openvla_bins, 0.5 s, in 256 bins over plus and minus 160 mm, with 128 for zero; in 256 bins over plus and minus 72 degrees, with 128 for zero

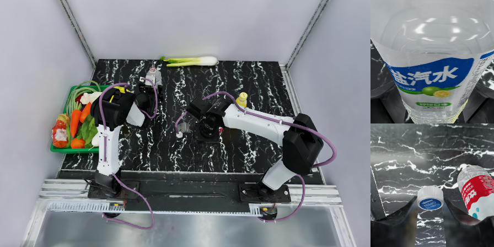R 102 70 863, -17 44 88, -5 -90 44, 29. L -152 -184 1053, 15 -83 54, 99 14 -6, 56. Camera 884, 0 -52 -85

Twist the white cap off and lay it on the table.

146 159 143 121 144 140 0 128 132 134 127 128 128 45
